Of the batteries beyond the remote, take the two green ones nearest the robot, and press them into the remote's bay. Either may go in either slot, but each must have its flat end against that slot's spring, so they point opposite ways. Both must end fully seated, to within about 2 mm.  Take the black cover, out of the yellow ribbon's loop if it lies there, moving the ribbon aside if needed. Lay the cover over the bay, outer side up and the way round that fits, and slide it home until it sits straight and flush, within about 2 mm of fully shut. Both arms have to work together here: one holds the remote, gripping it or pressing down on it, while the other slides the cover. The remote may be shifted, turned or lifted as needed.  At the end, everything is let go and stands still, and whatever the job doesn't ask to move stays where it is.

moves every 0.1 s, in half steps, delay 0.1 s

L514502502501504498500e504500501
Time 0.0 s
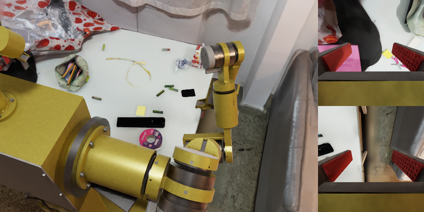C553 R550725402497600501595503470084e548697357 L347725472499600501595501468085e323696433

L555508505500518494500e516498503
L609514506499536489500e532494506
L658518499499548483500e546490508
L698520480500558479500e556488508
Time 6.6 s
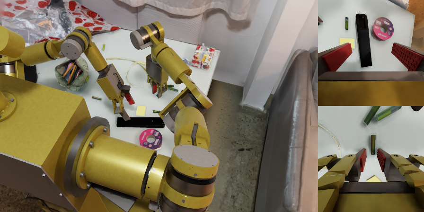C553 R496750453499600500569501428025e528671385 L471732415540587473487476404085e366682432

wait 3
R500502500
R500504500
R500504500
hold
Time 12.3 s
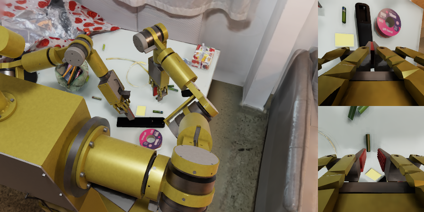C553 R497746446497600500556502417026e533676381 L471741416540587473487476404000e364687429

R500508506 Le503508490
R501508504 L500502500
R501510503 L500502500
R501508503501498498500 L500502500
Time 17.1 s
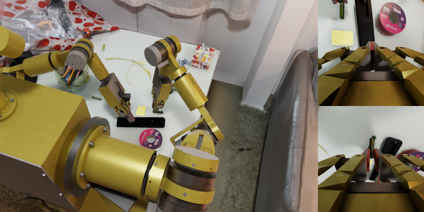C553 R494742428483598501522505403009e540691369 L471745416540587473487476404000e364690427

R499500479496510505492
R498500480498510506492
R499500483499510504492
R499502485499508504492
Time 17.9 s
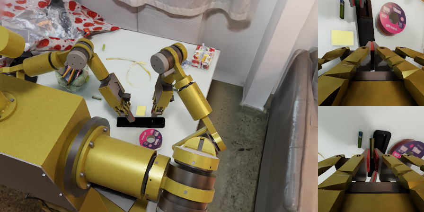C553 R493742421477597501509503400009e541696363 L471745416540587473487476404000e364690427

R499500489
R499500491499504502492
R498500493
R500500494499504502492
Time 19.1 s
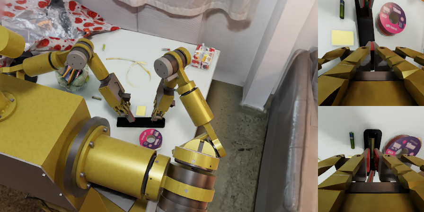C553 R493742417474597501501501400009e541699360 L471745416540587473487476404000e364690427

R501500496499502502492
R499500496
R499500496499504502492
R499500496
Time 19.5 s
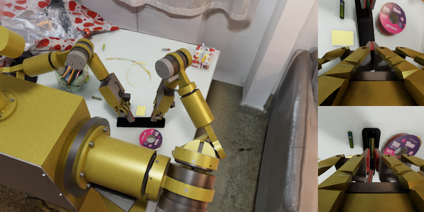C553 R493742416473596501499501400009e541700359 L471745416540587473487476404000e364690427

R501500496
hold
hold
hold
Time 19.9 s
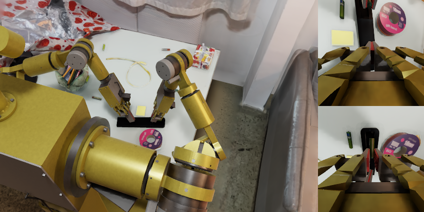C553 R493742415472596501498501400009e541700358 L471745416540587473487476404000e364690427

hold
L500502500
L500504500
hold
L498504499
L500504500
L500504500
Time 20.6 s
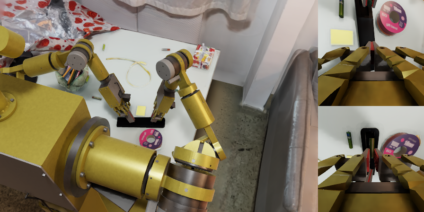C553 R493742415472596501498501400009e541700358 L471746416540587473487476404000e364690426

L500506500
hold
L500502500
L499504502
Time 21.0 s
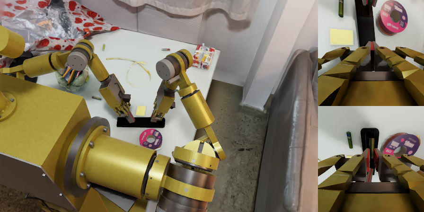C553 R493742415472596501498501400009e541700358 L471746416540587473487476404000e364691426

L500506500
L500504500
L500500500
hold
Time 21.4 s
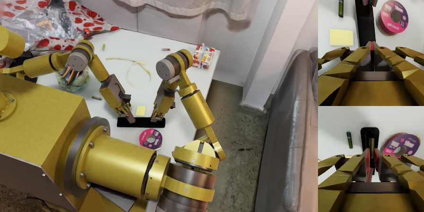C553 R493742415472596501498501400009e541700358 L471747416541587473487476404000e364691426

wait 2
L500504500
L500504500
L500504500
L500504500
L498504499
L498504499
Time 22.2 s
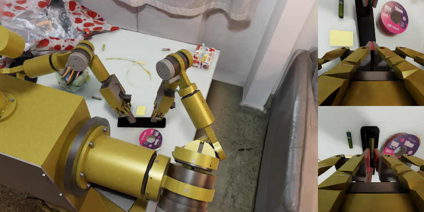C553 R493742415472596501498501400009e542701358 L472747416541587473487476404000e364691426

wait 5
R503506499499502504492
R507510498500502506492
R507514498
R504516499
R503514499
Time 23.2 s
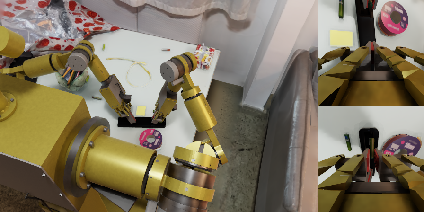C553 R494744415469595501497500400009e543702356 L472747416541587473487476404000e364691426

R503510499
R502506501
R500504500
R500504500
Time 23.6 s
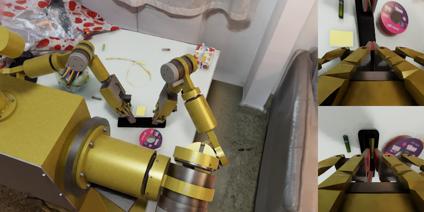C553 R494746415469595501497500400009e543702355 L472747416541587473487476404000e364691426

R506502500
R511502499
R506500500
R503500499499500502514
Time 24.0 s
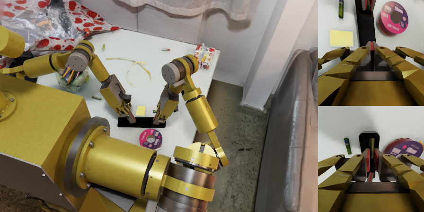C553 R495746415470595501497501400009e544702354 L472747416541587473487476404000e364691426

R500500500499500502512
R500500500500500500510
hold
hold
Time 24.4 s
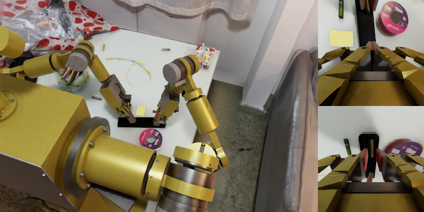C553 R496746415469595501497500400018e544702354 L472747416541587473487476404000e364691426

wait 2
R497496501500500487500
R491492501499500477500
R489492503500498481500
R492494504501498490500
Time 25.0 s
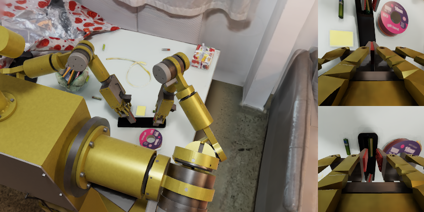C553 R495746414479598500497500400018e541701358 L472747416541587473487476404000e364691426

R495496503501500492500
R496498501499500489500
R496498501501500490500
R496498501501500492500
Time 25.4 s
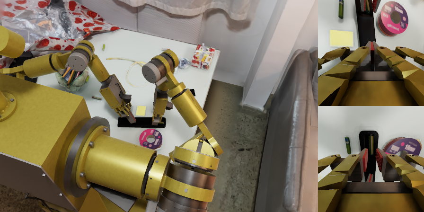C553 R494745415487599500497500400018e538699361 L472747416541587473487476404000e364691426

R496498501499500491482
R496498501499500491482
R496500501501498492491
R496500501501498490500
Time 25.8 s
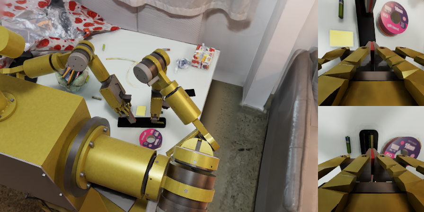C553 R493745415494600500498500400000e536698364 L472747416541587473487476404000e364691426

R496498501499500489500
R495498503500500494500
Re485504500
Re488506498
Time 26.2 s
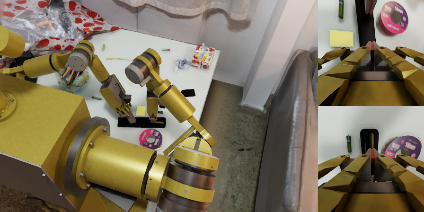C553 R493744415500600500498500400000e533697366 L472747416541587473487476404000e364691426

hold
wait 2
R501502498
R503504499
hold
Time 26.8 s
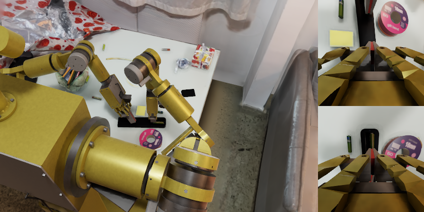C553 R493745415500600500498500400000e532698366 L472747416541587473487476404000e364691426

R503502499
R503502499
R502502501
R502502501
R504504499
R504504499
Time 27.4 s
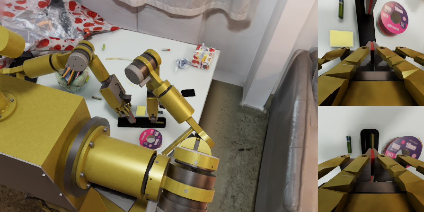C553 R493745415500600500498500400000e532698366 L472747416541587473487476404000e364691426

R503504499e491506495
R502502501e491506495
R500502500
R503502499
